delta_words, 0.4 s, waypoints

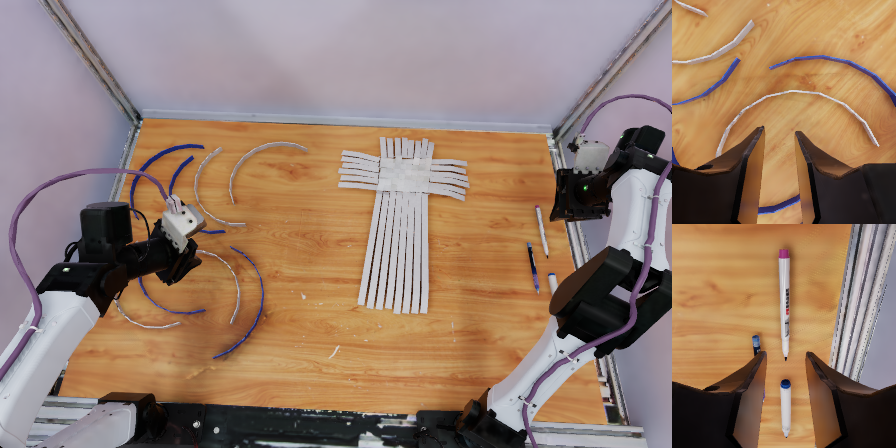R 492 762 366, 1 94 33, 100 0 -3, 31. L -282 726 261, 49 71 51, 68 6 -73, 24. Camera 855, 0 91 41, 100 0 0

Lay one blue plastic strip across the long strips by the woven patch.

R left 1 down 4 near 1 tipaway 0 open 1 L right 18 down 26 away 23 tipnear 3 cw 31 tipleft 11 close 1
